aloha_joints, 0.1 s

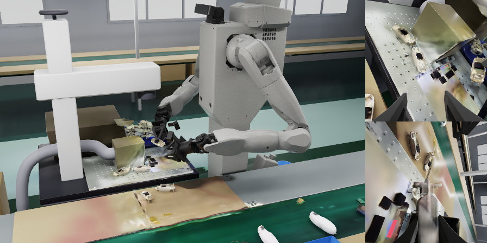R joints 9 -47 34 119 47 15 19, 378 -37 114, 40 83 -39, 40 22 89, 21. L joints -29 21 6 -123 32 44 32, 397 173 136, 56 -71 -43, -52 -70 49, 42. Camera 898 1690 870, -33 -88 -34, -94 35 0
[-0.504, 0.371, 0.107, -2.148, 0.556, 0.764, 0.567, 0.47, 0.152, -0.816, 0.598, 2.080, 0.822, 0.269, 0.329, 0.23]

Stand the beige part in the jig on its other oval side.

[-0.457, 0.449, 0.070, -2.089, 0.644, 0.805, 0.666, 0.48, 0.161, -0.840, 0.612, 2.065, 0.964, 0.347, 0.185, 0.18]
